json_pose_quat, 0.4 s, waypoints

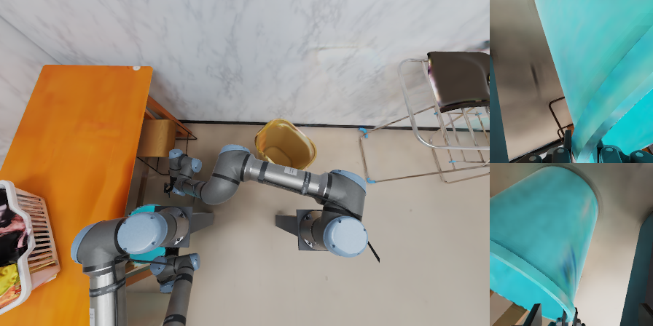R 153 444 364, -74 13 -66, 17 -91 -37, 87. L -81 448 322, 71 25 -65, 1 93 37, 22. Camera 67 1 1514, 27 0 -96, 2 -100 0
{"right": {"position": [0.153, 0.444, 0.364], "rotation": [0.140, -0.897, -0.155, 0.389], "gripper": 0.087}, "left": {"position": [-0.081, 0.448, 0.322], "rotation": [0.379, 0.076, 0.906, 0.172], "gripper": 0.022}}

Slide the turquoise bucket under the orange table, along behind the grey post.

{"right": {"position": [0.153, 0.444, 0.363], "gripper": 0.088}, "left": {"position": [-0.107, 0.448, 0.322], "rotation": [0.383, 0.099, 0.904, 0.162], "gripper": 0.000}}
